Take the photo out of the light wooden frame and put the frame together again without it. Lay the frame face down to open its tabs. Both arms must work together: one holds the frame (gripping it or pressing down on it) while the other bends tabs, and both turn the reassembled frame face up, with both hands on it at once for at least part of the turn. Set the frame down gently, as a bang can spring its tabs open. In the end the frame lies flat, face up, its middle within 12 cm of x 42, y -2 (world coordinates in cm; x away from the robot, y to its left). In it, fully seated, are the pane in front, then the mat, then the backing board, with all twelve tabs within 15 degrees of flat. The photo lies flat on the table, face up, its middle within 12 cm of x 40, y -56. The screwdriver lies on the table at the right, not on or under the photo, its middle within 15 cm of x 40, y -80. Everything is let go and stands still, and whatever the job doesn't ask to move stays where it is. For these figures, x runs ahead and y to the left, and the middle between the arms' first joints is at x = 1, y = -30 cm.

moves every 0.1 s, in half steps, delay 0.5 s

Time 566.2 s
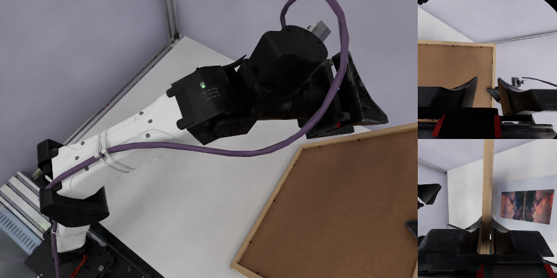C563 R580603268507565575575546453030 L562590302593531521535409478055

R474438541530516512500
R487442532529514508500
R493446527528514510500
R495448526528512512500
R491448526531510517500
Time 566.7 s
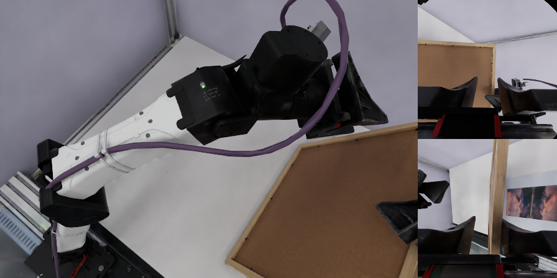C563 R572602272505566575571551451058 L562590302593531521535409478055

R486446527532506519500
R484446527533504522500
R484446527532502521500
R492450523527502516500
R495452519527502516500
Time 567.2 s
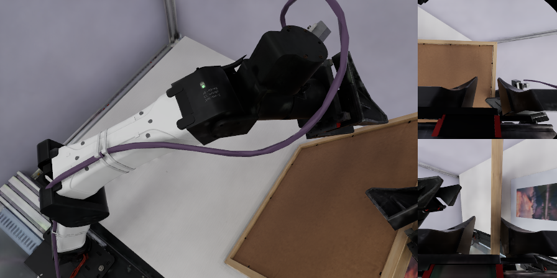C563 R568599276502560580562562452058 L562590302593531521535409478055

R497454518528504518500
R500454516530504521500
R502452515530504521500
R505450514532504521500
R507450512532504521500
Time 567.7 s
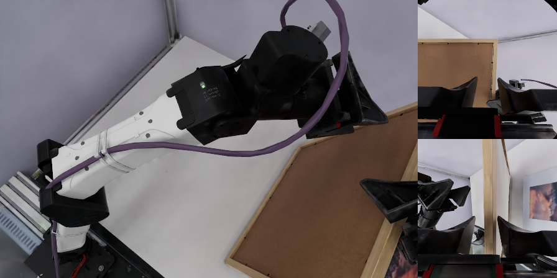C563 R565598278496553585554573457058 L562590302593531521535409478055

R509450511530502519500
R510450509529502516500
R512450508527502514500
R513452506526502511500
R515452506524504504500
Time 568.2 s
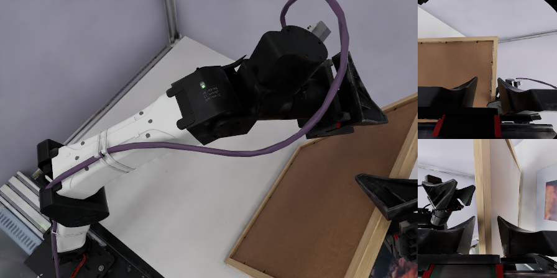C563 R562598280487544589540584464058 L562590302593531521535409478055

R514452504521504499500
R514454504520506495500
R516454502518506495500
R516456502519506493500
R516460502517506492500
